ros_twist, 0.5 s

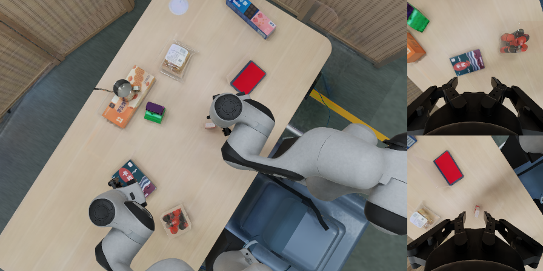R 366 -169 166, 2 -2 -100, -80 60 -3, 46. L 464 238 157, 1 0 -100, -88 48 -1, 85. Camera 344 -21 1462, 2 -5 -100, -81 -59 1

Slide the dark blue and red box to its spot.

right_twist: {linear: {x: 0.016, y: 0.042, z: -0.069}, angular: {x: 0.01, y: 0.00, z: -0.31}}
right_gripper: {position: 0.046}
left_twist: {linear: {x: 0.068, y: -0.002, z: -0.077}, angular: {x: 0.00, y: 0.00, z: -0.24}}
left_gripper: {position: 0.085}
